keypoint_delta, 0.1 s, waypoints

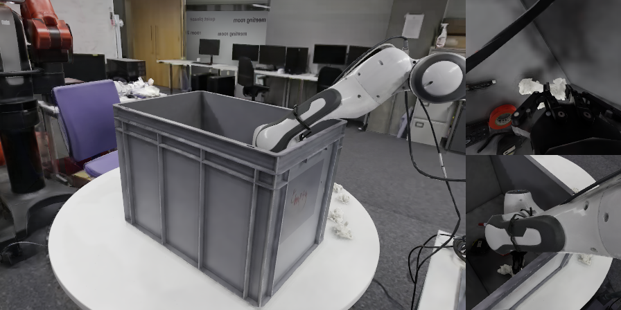R 131 569 769, 4 86 -51, 15 -51 -85, 38. Camera 649, 2 37 93, 100 -5 0

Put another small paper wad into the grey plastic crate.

R506503496502482472491522536
